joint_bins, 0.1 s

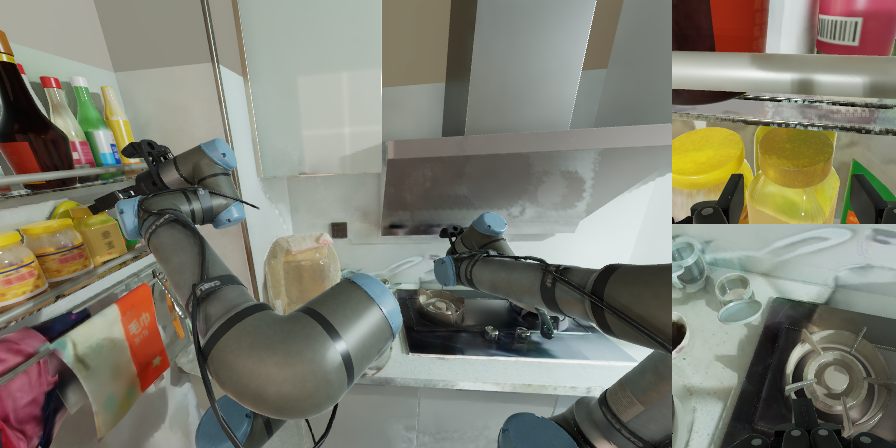R joints -73 -75 -124 -32 91 2, 522 -283 292, 61 18 -77, 27 -96 -2, 1. L joints -37 -55 -104 -48 132 -19, 169 607 654, -13 94 -31, 99 13 1, 71. Camera -337 1 757, 95 12 -30, 11 -99 -6

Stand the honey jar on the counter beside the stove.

120 135 131 115 129 126 1 128 128 128 128 128 128 210
